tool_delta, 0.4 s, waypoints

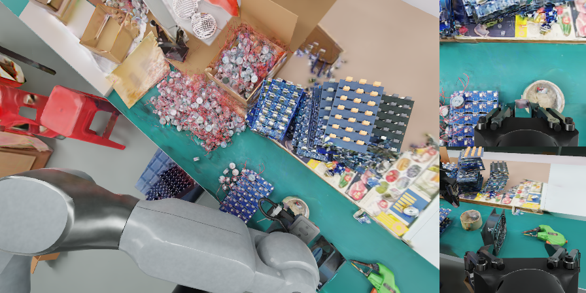R 160 508 -486, 32 59 74, 91 2 -40, 89. L 65 616 -127, 12 98 16, 78 1 -63, 24. Camera 719, -21 97 9, 98 21 0

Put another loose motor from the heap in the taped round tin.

L484542529498501508488
